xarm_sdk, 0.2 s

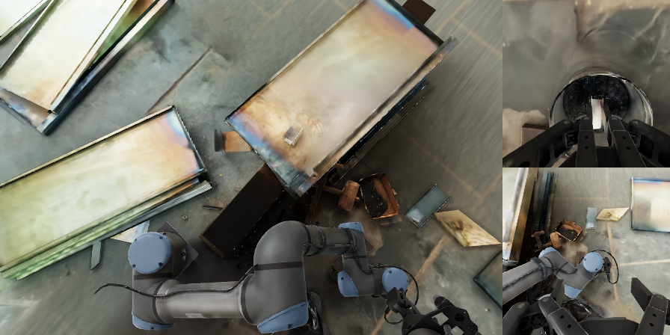R 370 -309 605, 47 2 -89, 2 -100 -1, 88. L 442 -316 44, 0 -1 -100, -100 -6 0, 15. Camera 165 15 1511, 19 18 -97, 70 -72 0
right.set_servo_cartesian([370.2, -309.1, 604.9, -179.4, -27.7, 0.9])
right.set_gripper_position(850)
left.set_servo_cartesian([441.8, -316.4, 43.6, -179.9, -0.4, -86.6])
left.set_gripper_position(145)

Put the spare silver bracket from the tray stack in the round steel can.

left.set_servo_cartesian([441.7, -316.6, 40.4, -179.8, -0.5, -86.7])
left.set_gripper_position(0)
